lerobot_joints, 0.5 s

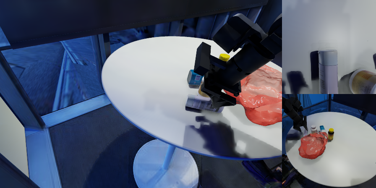R joints 19 124 95 -36 6 -27, 462 118 61, 42 4 -91, 64 -72 27, 57. Camera 280 522 371, 65 -42 -64, -52 -86 4
{"j1.pos": 18.7, "j2.pos": 124.1, "j3.pos": 94.7, "j4.pos": -36.1, "j5.pos": 5.7, "j6.pos": -27.3, "grip.pos": 77}

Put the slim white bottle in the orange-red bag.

{"j1.pos": 18.2, "j2.pos": 128.2, "j3.pos": 95.7, "j4.pos": -33.2, "j5.pos": 5.2, "j6.pos": -28.7, "grip.pos": 77}
